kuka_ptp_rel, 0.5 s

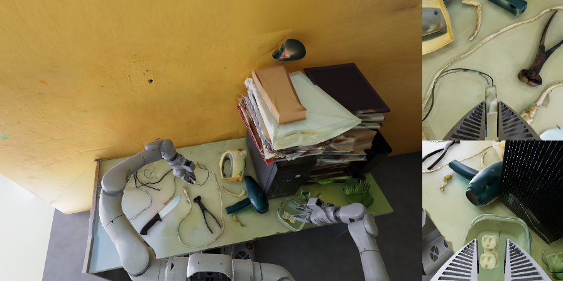R joints -146 -69 70 -106 32 -16 70, 346 -422 113, 29 49 -82, 88 -48 2, 44. L joints -28 43 121 -79 -36 -1 -62, 528 125 57, -10 -38 -92, -93 35 -4, 17. Camera -102 -7 1374, 57 2 -82, 4 -100 0

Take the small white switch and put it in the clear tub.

R: PTP_REL {A1 -3.76, A2 7.03, A3 0.41, A4 -20.61, A5 2.86, A6 1.83, A7 -15.32}
R: GRIP(39.4)
L: PTP_REL {A1 -6.51, A2 12.41, A3 1.01, A4 -25.85, A5 0.91, A6 6.00, A7 13.40}
L: GRIP(0.0)
